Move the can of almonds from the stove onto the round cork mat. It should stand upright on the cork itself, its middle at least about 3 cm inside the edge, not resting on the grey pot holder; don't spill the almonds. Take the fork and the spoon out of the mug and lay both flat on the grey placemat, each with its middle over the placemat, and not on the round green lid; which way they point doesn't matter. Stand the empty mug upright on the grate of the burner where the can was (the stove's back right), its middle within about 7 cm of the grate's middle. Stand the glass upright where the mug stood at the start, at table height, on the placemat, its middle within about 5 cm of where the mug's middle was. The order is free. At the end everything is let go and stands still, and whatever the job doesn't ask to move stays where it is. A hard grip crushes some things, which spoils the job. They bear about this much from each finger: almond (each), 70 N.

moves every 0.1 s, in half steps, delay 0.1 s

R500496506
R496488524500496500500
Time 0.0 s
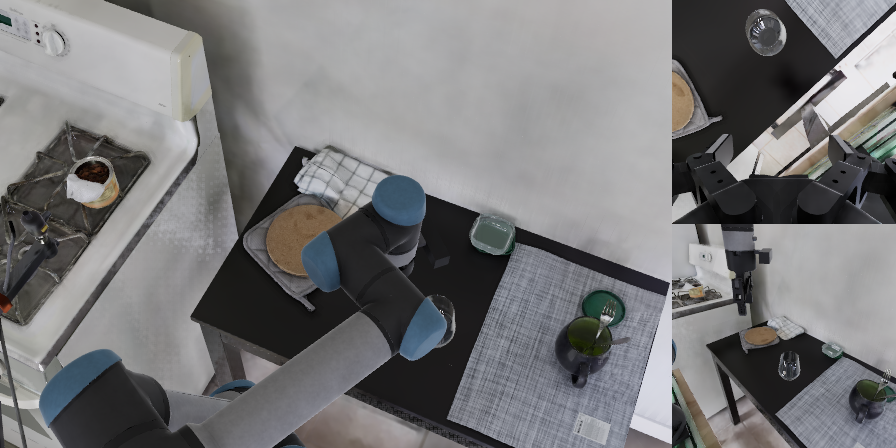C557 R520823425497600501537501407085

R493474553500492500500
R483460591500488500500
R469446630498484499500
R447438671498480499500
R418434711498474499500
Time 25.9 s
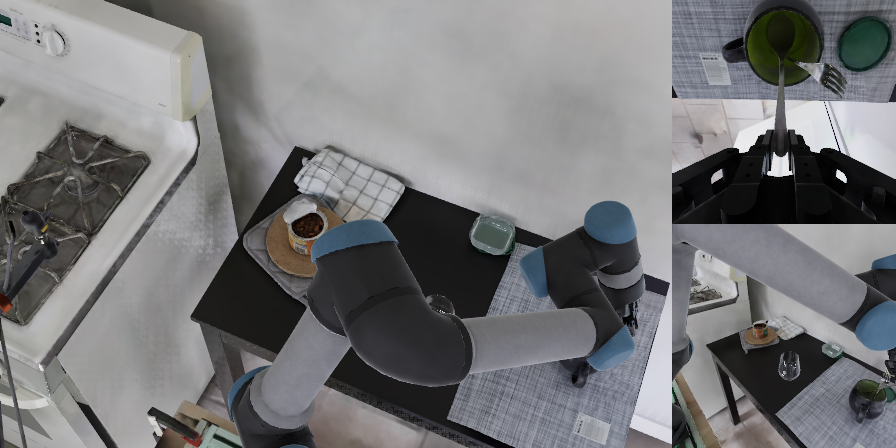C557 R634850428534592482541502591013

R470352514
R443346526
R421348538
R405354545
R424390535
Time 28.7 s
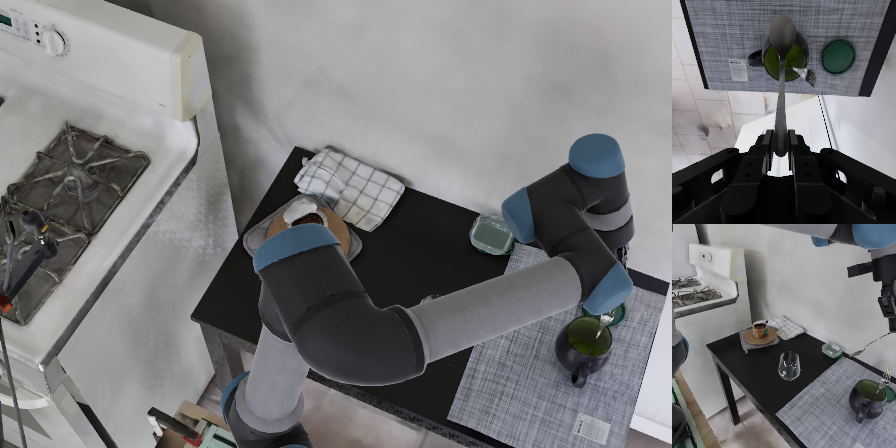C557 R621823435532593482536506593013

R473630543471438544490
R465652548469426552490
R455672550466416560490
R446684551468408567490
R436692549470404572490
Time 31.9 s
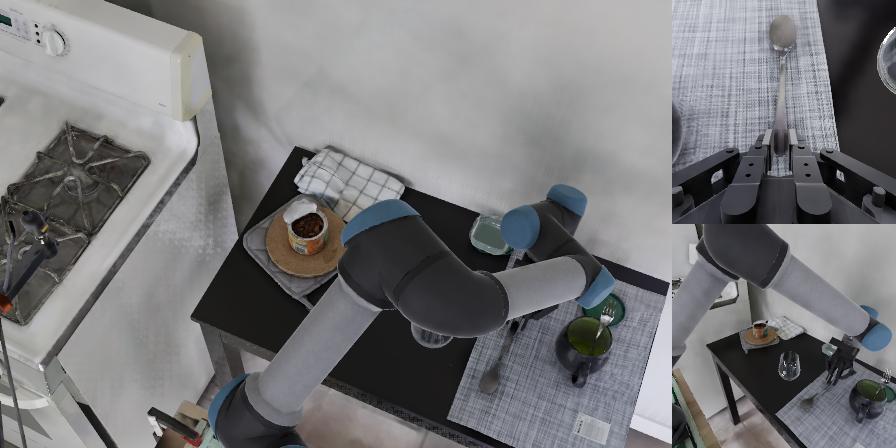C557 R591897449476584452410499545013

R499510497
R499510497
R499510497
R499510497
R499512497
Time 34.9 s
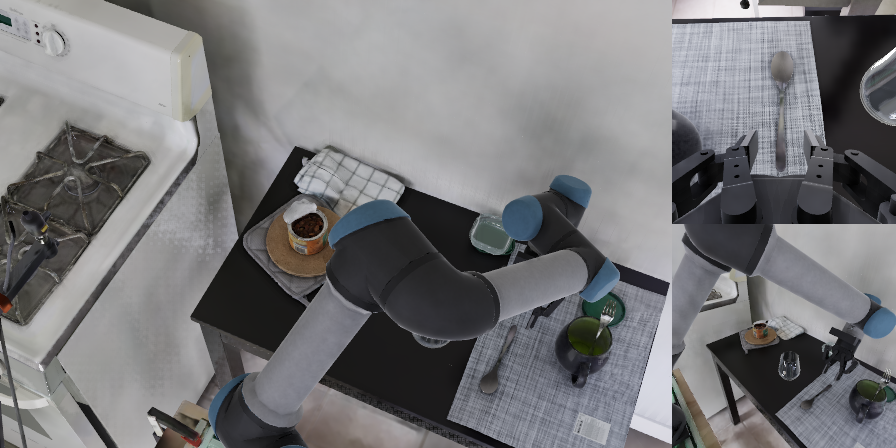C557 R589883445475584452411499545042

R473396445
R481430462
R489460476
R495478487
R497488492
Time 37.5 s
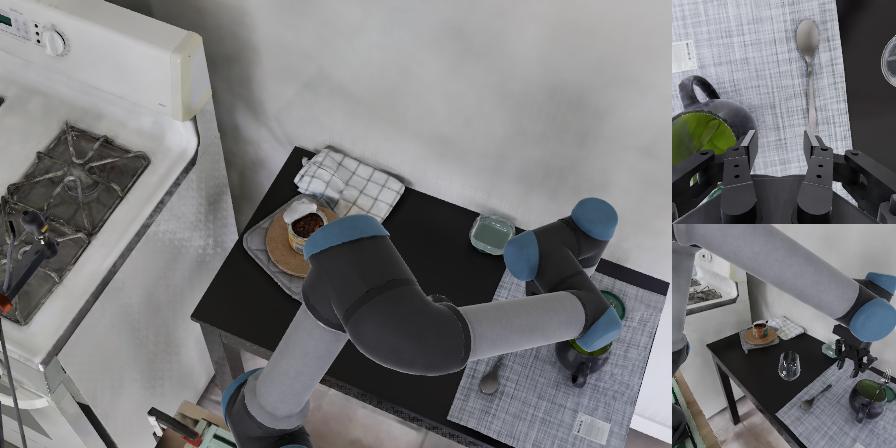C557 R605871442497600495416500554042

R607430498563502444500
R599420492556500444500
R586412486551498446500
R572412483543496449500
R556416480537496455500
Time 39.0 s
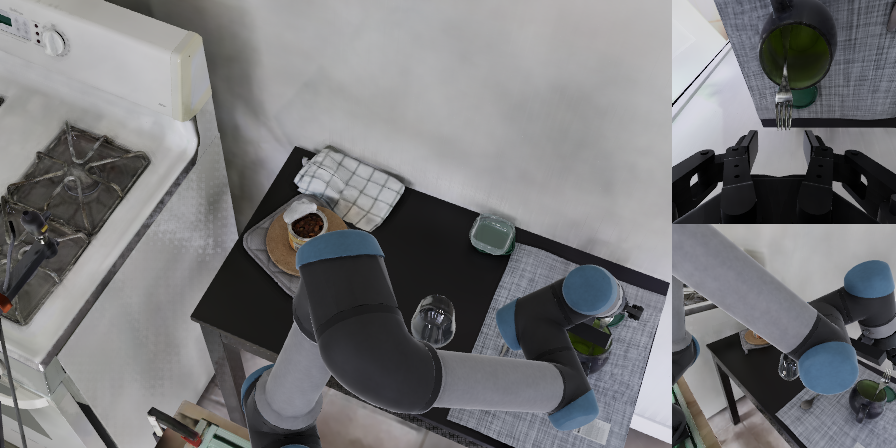C557 R626852439540584537418514556042

hold
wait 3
R507522503500502500500
R521570513500508500500
R531618520499514497500
R529632523499514497500
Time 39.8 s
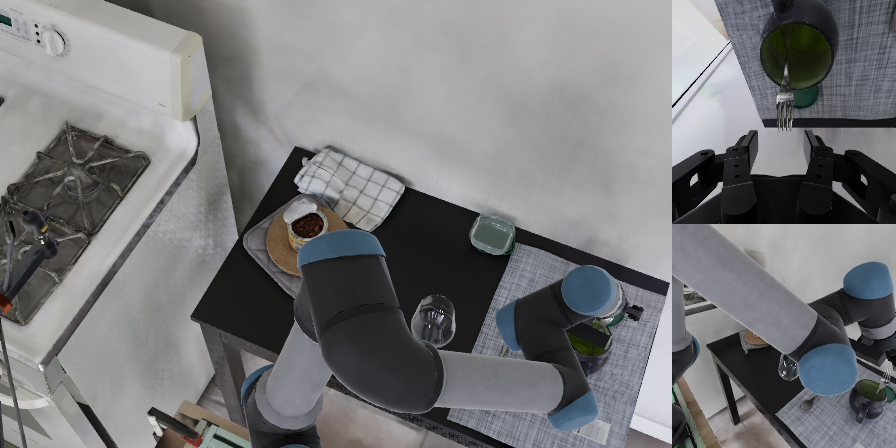C557 R627854440541584537419514557042

R523610518499512497500
R512576514500508500500
R505544509
R502526505
R499516502
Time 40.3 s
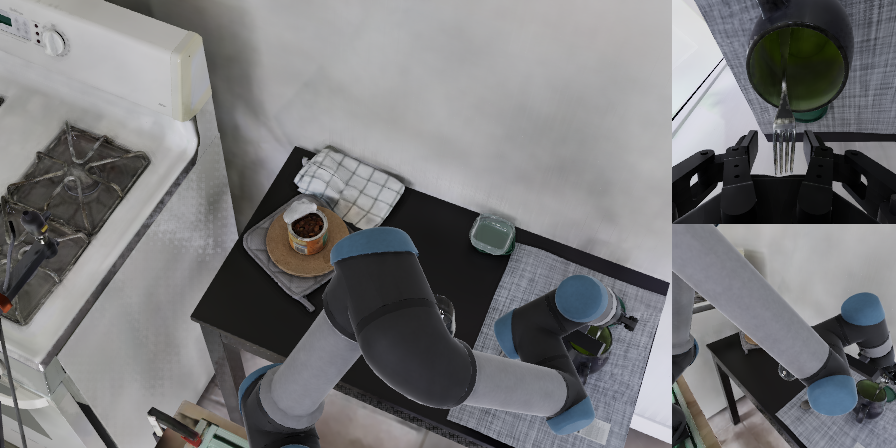C557 R630867442544583534423515562042

R499510502
R499508502
R499504502
hold
hold
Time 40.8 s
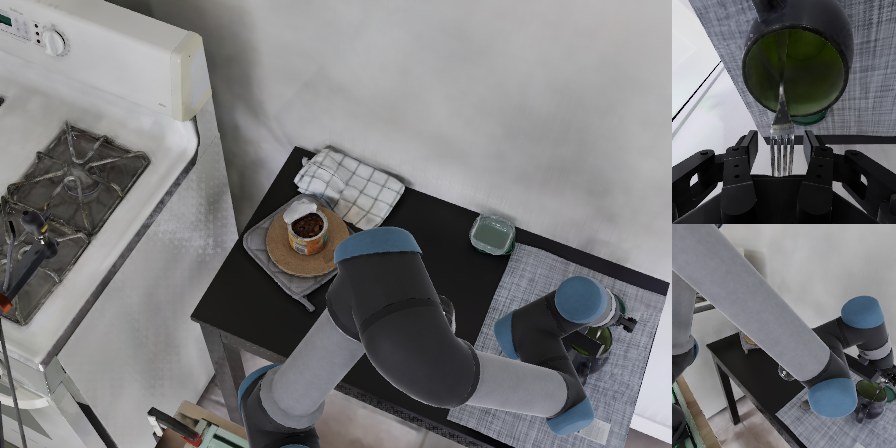C557 R630869442543584534423515562042

hold
hold
R500496500500500500460
R500496500500500500460
R500496500500500500460
R500496500
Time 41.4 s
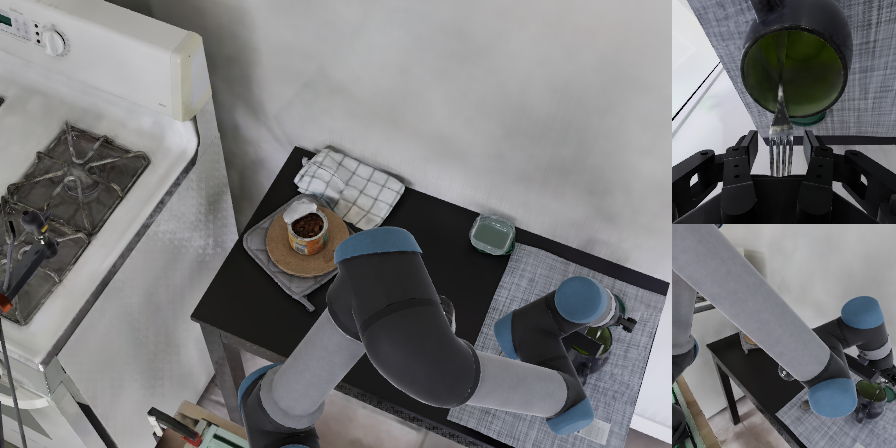C557 R630869442543584534423515562030

R500494500499500497470
R503494499499500497479
R501464503501500498479
R500434504500500500479
R498390506
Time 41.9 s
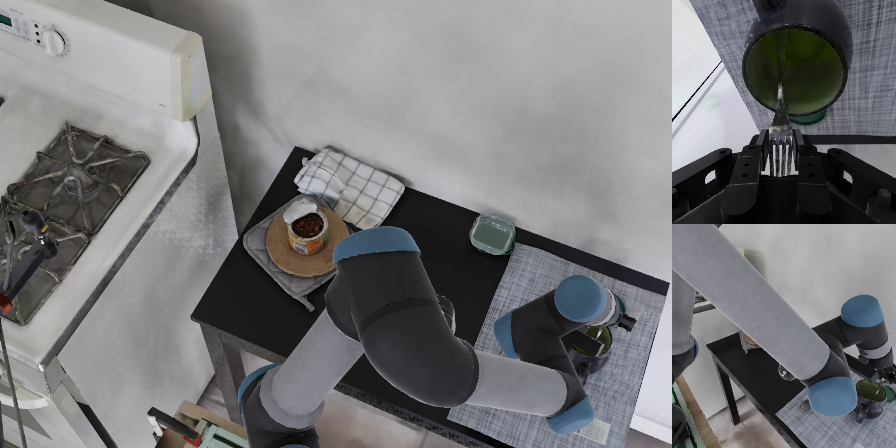C557 R630868442543584534423515562022

R496354509
R495330507
R495314507
R497354503
R498362473
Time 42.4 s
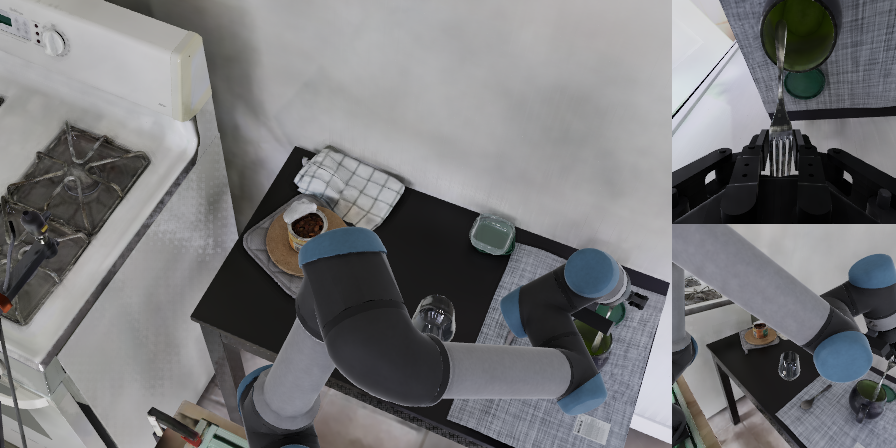C557 R630844443543584534423515561022

R500368444
R503370416
R506370398
R505402417
R503432441
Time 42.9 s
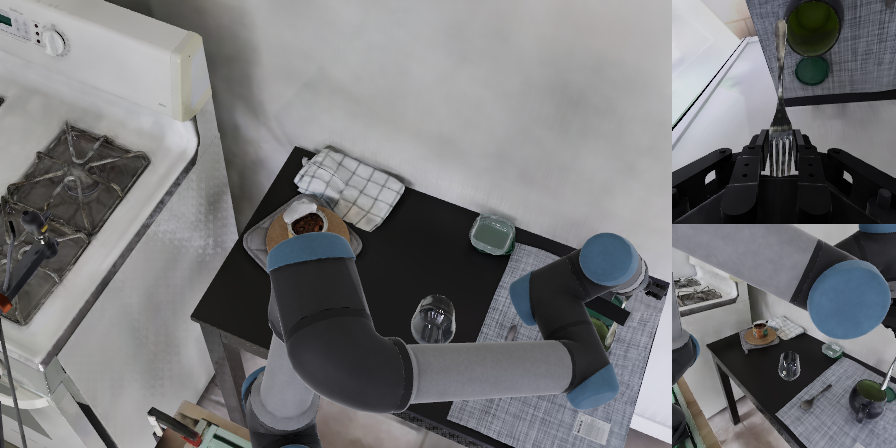C557 R630825434543584534423515561022

R502462464
R501482481
R502492490
R502496494
hold
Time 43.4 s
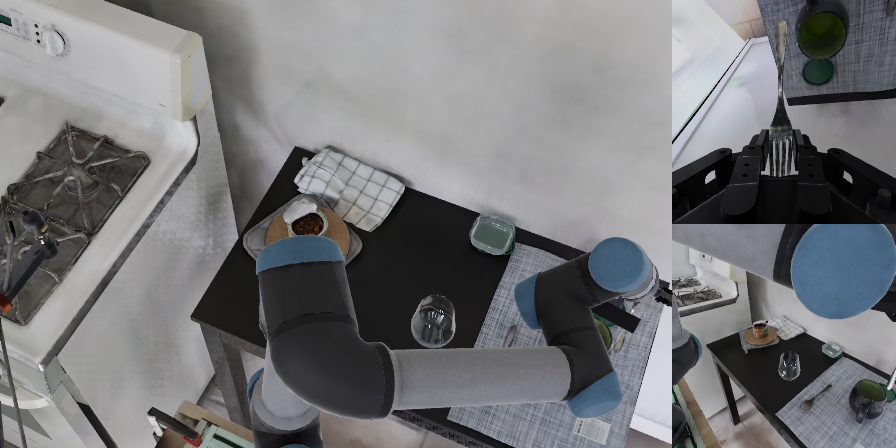C557 R630820429543584534423515562022

hold
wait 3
R503516497500504504490
R513556486499514519490
R522614468495530542490
R528680444489550567490
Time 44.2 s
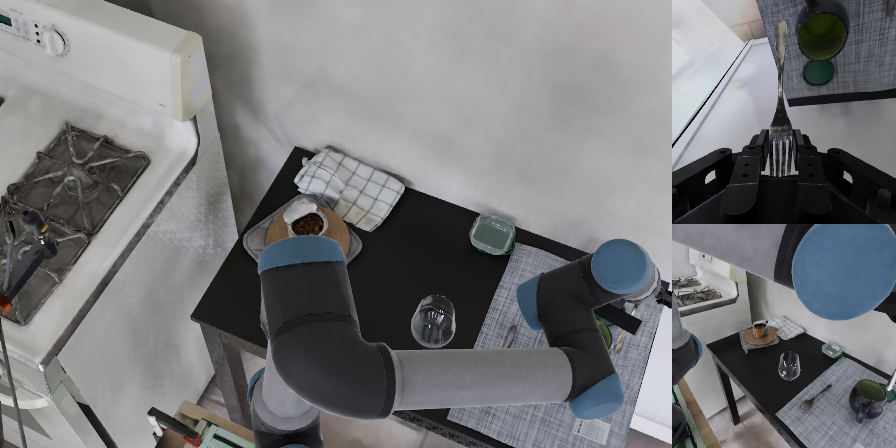C557 R631823428541585533424512564022

R525740421482568590490
R516704431483558575490
R503730416475566585490
R481744405466572592490
R481698422471558574490
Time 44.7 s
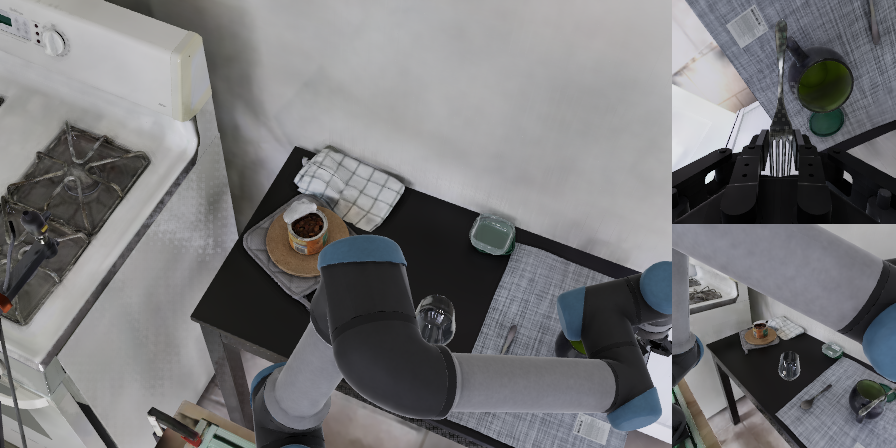C557 R634855418510598516447491585022

R462710410464564580490
R448706407457564582490
R436700404452562582490
R433678411451556575490
R442638428460542559490
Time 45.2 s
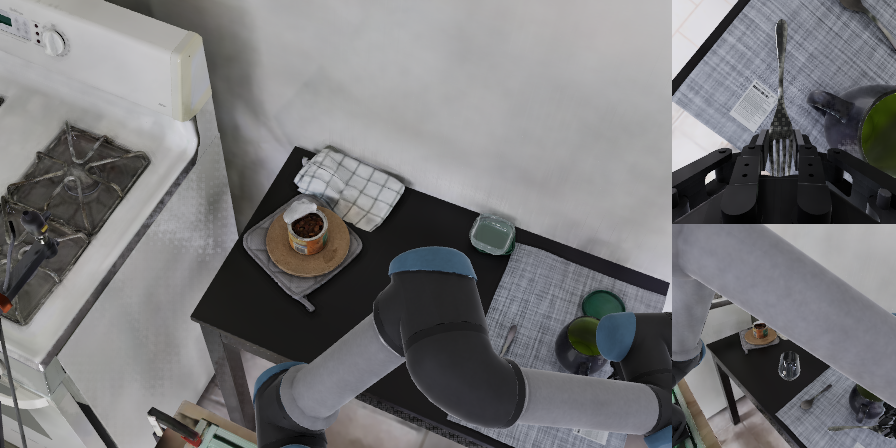C557 R629883405474597501479493597022

R457592452472526540490
R473554471484516523490
R485530485490508513490
R492516492495504507490
R495510496
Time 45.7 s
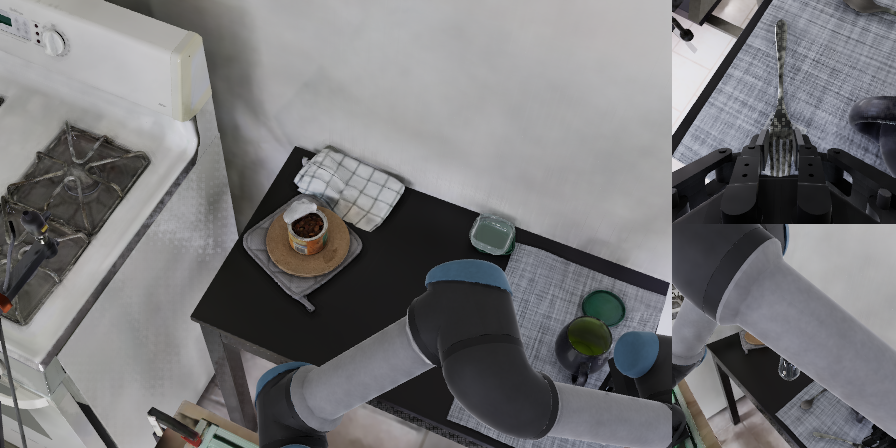C557 R623896398455589493493504600022

R497508497
R497506497
R499504497
hold
hold
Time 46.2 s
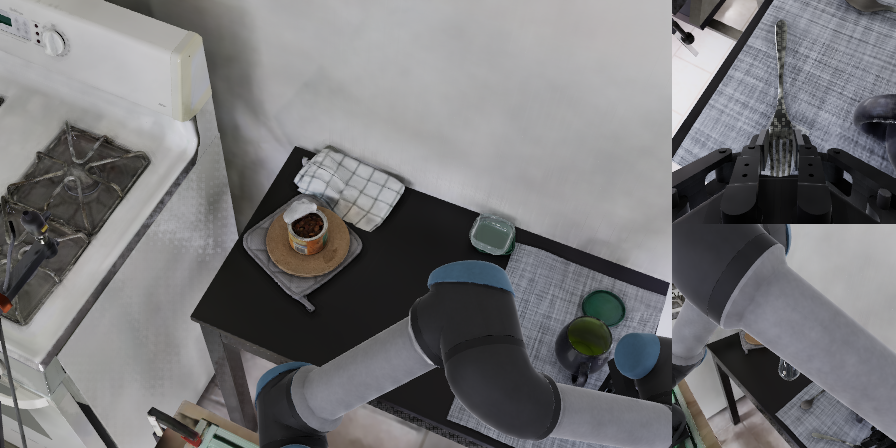C557 R622897398453588492494505600022

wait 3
R499500502
R499502502
R499504502
R499506502
R499508502
R499510502
R497510501
R497512501
R497512501
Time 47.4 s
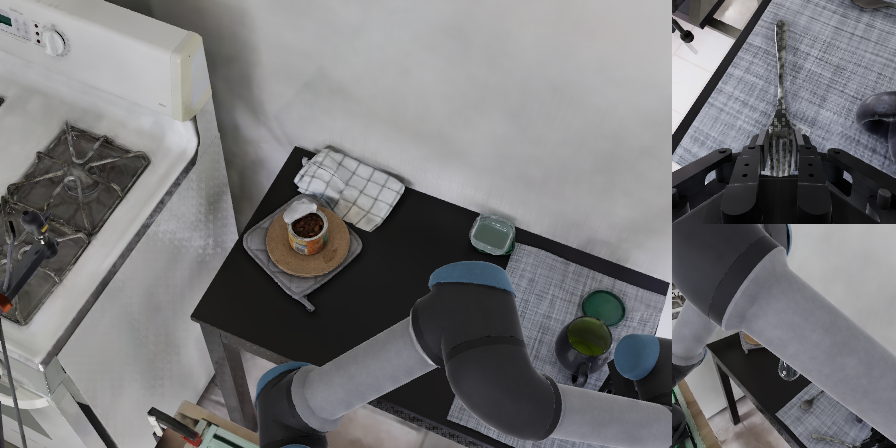C557 R623898398454588492494505600022

R497512501
R497512501
R497510501
R497510501
R497510501
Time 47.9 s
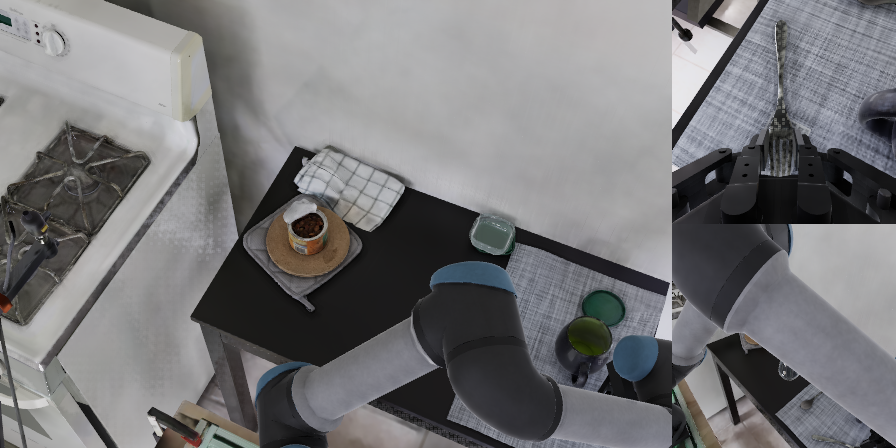C557 R623899398454588492494505600022

R497512501
R497512501
R497512501
R499512502
R499512502
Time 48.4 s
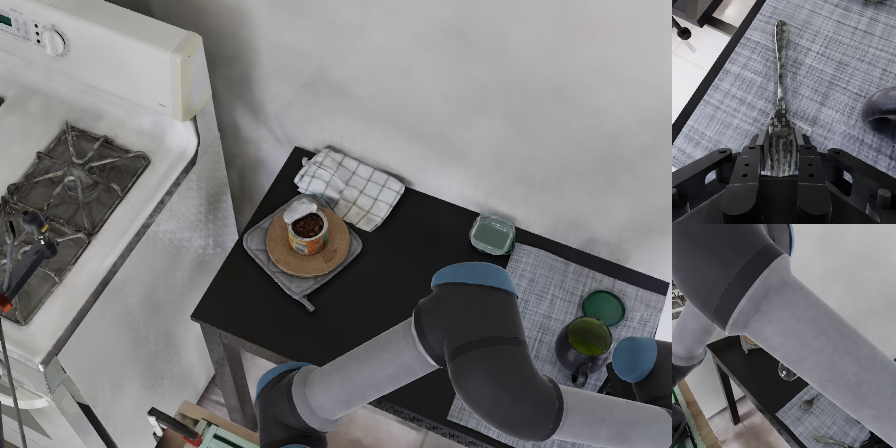C557 R623900398454588492494505600022

R500500500
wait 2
R500496500
R500494500
R502492501
R502494501
R502494501
R502494501
R502496501
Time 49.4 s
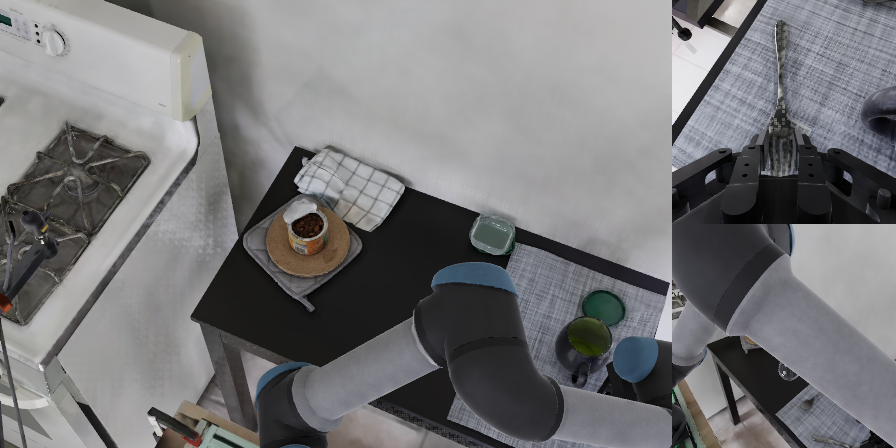C557 R623900398453588492494505600022

R502496501
R502496501501500498515
R502496501501500498515
R500496500500500500515
R500496500500500500515
R502474501500500500511
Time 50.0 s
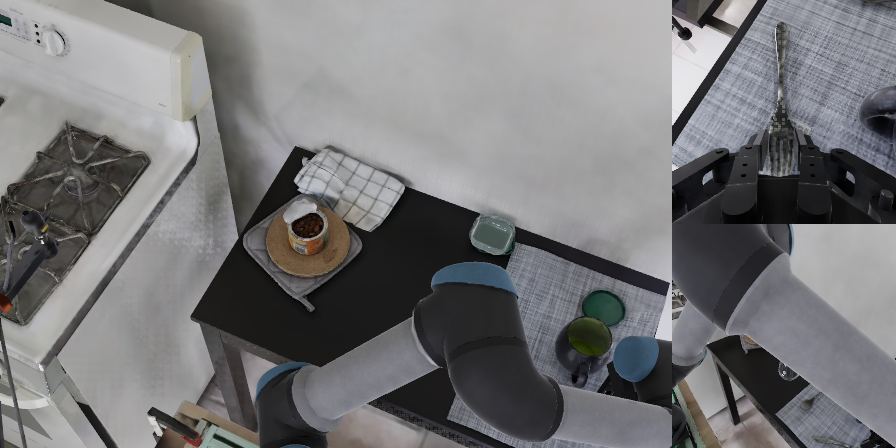C557 R623899398454588492494505600036

R504450502
R485414500
R468388499
R446370499
R430360496
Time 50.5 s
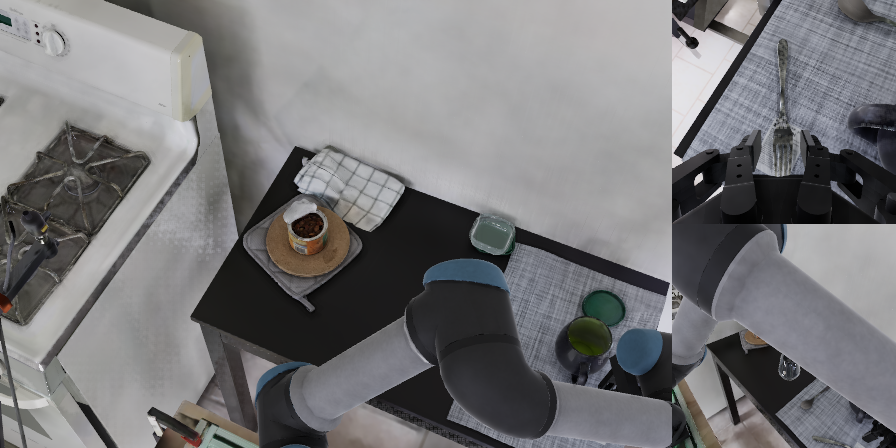C557 R621889398454588492494505600036

R423362498
R421366497
R438402498
R457436499
R474466500
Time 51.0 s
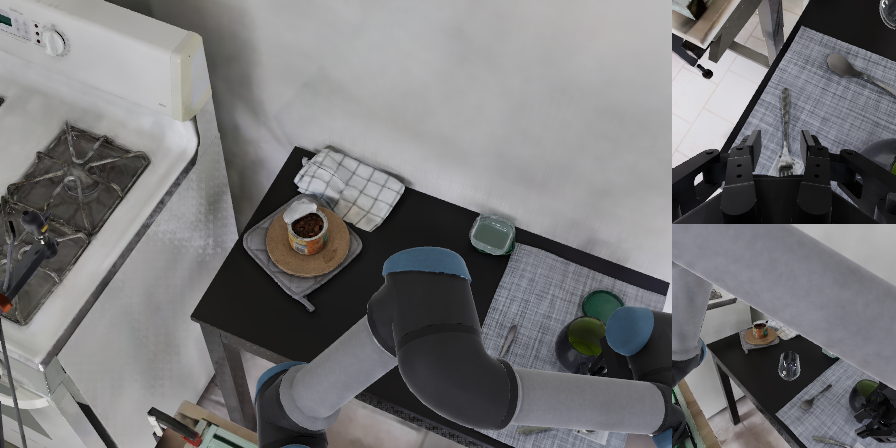C557 R611869397454589493494505600036

R484484502
R490494502
R493500501
R497502501
R499504502
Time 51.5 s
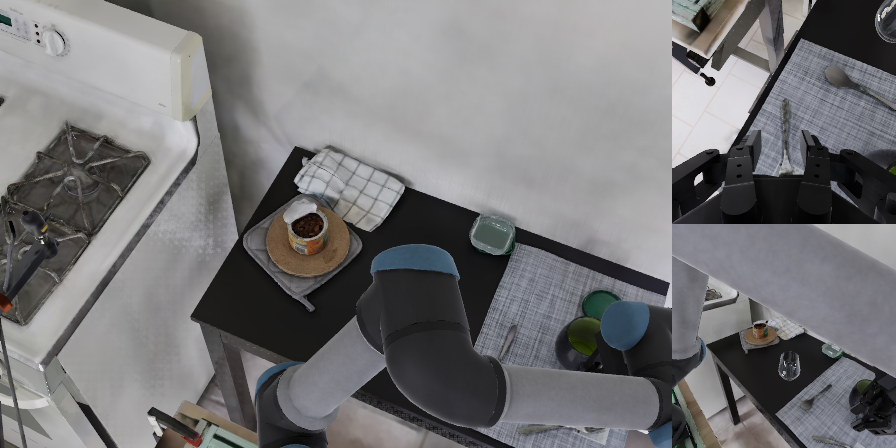C557 R609867397454588492494505600036

R502504501
R502504501
R503504499
R503504499
hold
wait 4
